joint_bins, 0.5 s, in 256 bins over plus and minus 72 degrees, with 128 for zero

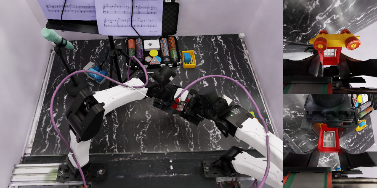R joints 36 51 39 -31 -3 -30, 218 -159 147, 56 46 -70, 81 -47 34, 63. L joints -51 112 88 -37 16 -110, 243 -128 133, 7 -53 -84, 80 -47 37, 64. Camera -176 22 945, 51 2 -86, -2 -100 -4

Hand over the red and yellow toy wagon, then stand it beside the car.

129 128 128 128 129 128 64 128 128 128 128 128 128 255
